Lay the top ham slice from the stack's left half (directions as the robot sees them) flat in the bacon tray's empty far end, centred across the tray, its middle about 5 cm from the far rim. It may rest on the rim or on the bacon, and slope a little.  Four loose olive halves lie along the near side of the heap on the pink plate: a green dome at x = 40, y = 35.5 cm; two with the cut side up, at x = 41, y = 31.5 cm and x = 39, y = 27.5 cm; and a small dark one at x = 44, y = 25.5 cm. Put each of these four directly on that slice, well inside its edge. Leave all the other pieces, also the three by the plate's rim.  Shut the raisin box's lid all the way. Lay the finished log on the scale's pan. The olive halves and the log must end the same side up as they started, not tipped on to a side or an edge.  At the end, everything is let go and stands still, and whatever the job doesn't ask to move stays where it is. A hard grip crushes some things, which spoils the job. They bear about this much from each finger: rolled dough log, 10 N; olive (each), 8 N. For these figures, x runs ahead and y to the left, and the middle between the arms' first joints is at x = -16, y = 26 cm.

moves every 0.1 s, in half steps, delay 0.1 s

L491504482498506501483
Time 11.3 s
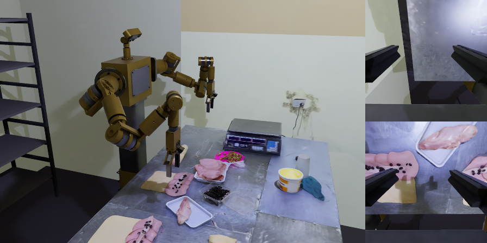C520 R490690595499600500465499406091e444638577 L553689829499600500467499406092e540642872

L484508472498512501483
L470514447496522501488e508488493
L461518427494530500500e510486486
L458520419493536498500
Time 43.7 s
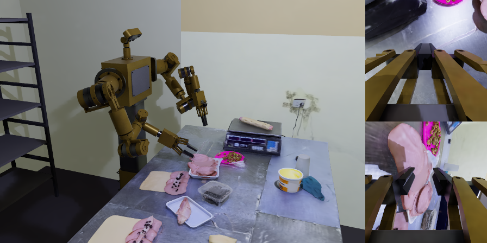C520 R520708692588546486545411493029e427678639 L541692770524595477432500427000e519664817

R530502459499492504478
R537504450500490506500
R542504445500490506500e544470416
R543502442498492505500e546462415
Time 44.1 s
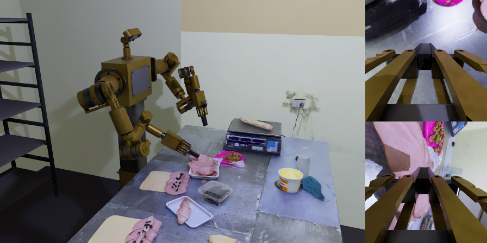C520 R526710686586551493551414495000e431675628 L541692770524595477432500427000e519664817

R539502450497494503500
R531506461499494503500
R519514476
R512520487
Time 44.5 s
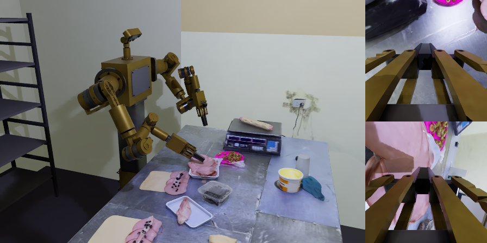C520 R532711678584553498553415498000e437670615 L541692770524595477432500427000e519664817

R505520496e511490494
R501514497e515490495
R504502499
hold
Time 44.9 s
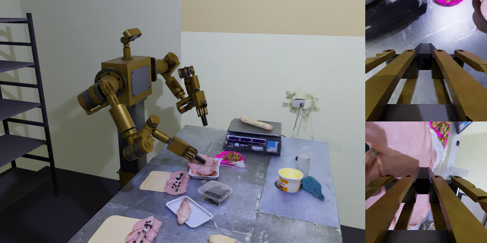C520 R534714677585553497553415498000e439669614 L541692770524595477432500427000e519664817

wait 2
R500502500
R500504500
R500504500
R500504500
R500504500
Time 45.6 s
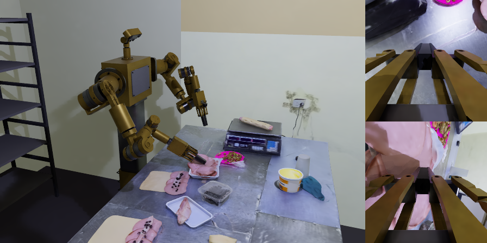C520 R534715677585553497553415498000e439668613 L541692770524595477432500427000e519664817

R500506500e512490498
R498506501e514490497
R500500500
R500500500
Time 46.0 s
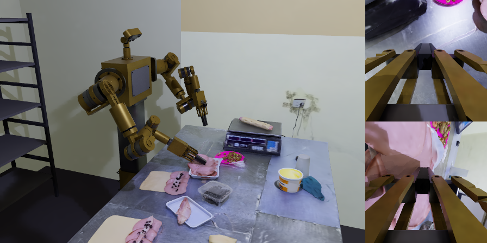C520 R534715677585553497553415498000e440667613 L541692770524595477432500427000e519664817

R500498500
R500496500
hold
hold
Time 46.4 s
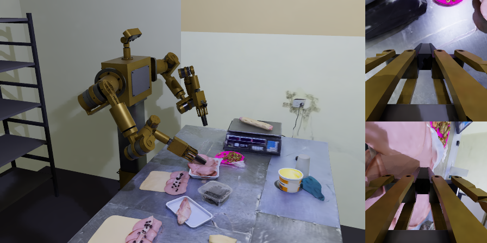C520 R534715677585553497553415498000e441667613 L541692770524595477432500427000e519664817

hold
R500504500
R501506497
R506504487500502500500
R511502477500504500500
R516502473500506500500
